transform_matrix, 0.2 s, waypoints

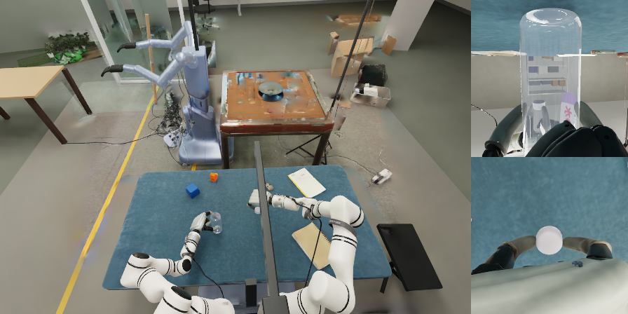R 462 -87 165, -2 1 -100, 45 90 0, 33, tips 5 98 123, -4 129 138, -16 84 83, -30 82 72, -46 85 63. L 443 137 94, 20 -95 -26, 98 21 0, 50, tips 21 87 129, 36 131 143, 36 81 84, 45 81 68, 59 83 57. Camera -127 42 1236, 67 -3 -74, -7 -100 -3
right matrix: -0.895 0.445 -0.022 0.462 0.445 0.895 0.009 -0.087 0.024 -0.001 -1.000 0.165; gripper: 0.033; thumb: 0.005 0.098 0.123; index: -0.004 0.129 0.138; middle: -0.016 0.084 0.083; ring: -0.030 0.082 0.072; little: -0.046 0.085 0.063
left matrix: -0.054 0.978 0.203 0.443 0.250 0.210 -0.945 0.137 -0.967 0.000 -0.255 0.094; gripper: 0.050; thumb: 0.021 0.087 0.129; index: 0.036 0.131 0.143; middle: 0.036 0.081 0.084; ring: 0.045 0.081 0.068; little: 0.059 0.083 0.057

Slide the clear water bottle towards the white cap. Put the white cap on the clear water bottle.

right matrix: -0.946 0.323 0.005 0.465 0.323 0.946 -0.003 -0.072 -0.005 -0.001 -1.000 0.187; gripper: 0.000; index: -0.004 0.130 0.139
left matrix: -0.052 0.978 0.202 0.447 0.238 0.209 -0.949 0.104 -0.970 -0.001 -0.243 0.095; gripper: 0.000
